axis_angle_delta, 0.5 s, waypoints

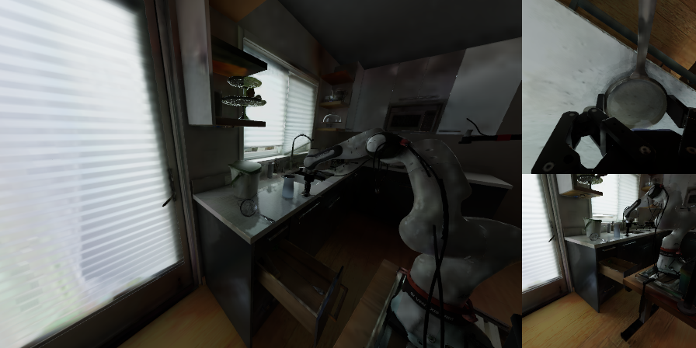R 662 -268 12, 5 6 -100, -63 77 2, 78. Camera 63 627 469, 76 -58 -29, -60 -80 3

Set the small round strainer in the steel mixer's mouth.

position: 0.4 -0.1 -0.4; rotation: -0.37 -0.89 -0.27 1.5; gripper: 8.9
